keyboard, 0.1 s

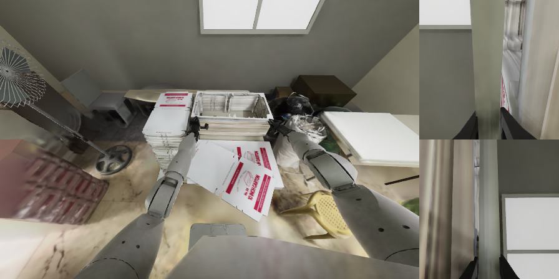R 462 649 663, -57 1 82, 0 -100 1, 18. L -112 651 702, 7 0 100, 0 100 0, 17. Base. Camera 856, -1 80 60, 100 1 0

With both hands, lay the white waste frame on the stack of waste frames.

R> x18 L> x17
